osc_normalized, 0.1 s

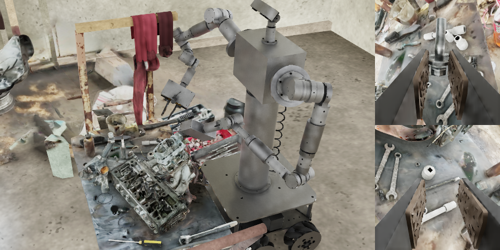R 366 -194 188, 66 38 -65, 71 -59 38, 29. L 333 -58 152, 40 -71 -58, -82 1 -57, 16. Camera 869 1469 1317, -29 -77 -56, -94 35 0

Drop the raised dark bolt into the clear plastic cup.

[-0.091, 0.065, 0.016, -0.039, -0.050, 0.208, 0.27, 0.000, 0.000, 0.000, 0.000, 0.000, 0.000, 1.00]
